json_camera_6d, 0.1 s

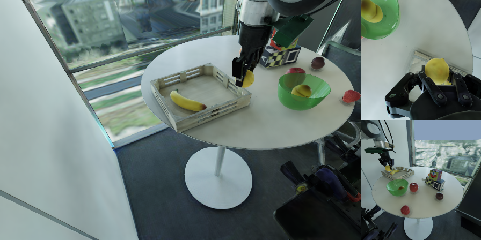R 198 -127 538, 8 68 73, -68 57 -46, 51. Camera 448, -8 -70 -71
{"arm": {"position": [0.198, -0.127, 0.538], "rotation": [0.732, 0.462, -0.501, -0.677, 0.574, -0.460], "gripper": 0.051}}

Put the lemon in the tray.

{"arm": {"position": [0.160, -0.128, 0.617], "rotation": [0.748, 0.446, -0.492, -0.661, 0.571, -0.487], "gripper": 0.011}}
